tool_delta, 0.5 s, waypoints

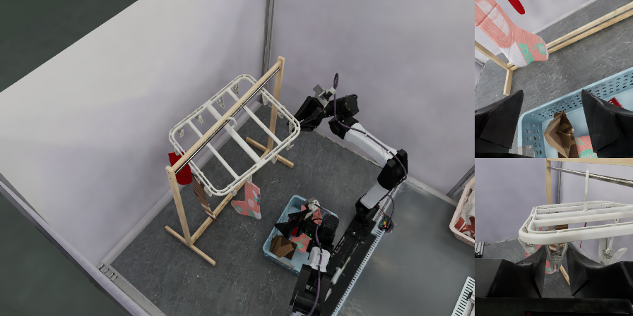R 195 1073 869, -86 -22 -46, -47 -2 88, 29. L 182 1399 658, -74 13 66, 64 41 64, 86. Camera 1563, 0 83 56, 100 0 0

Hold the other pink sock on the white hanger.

R500500500500500500498 L523449525511516466501
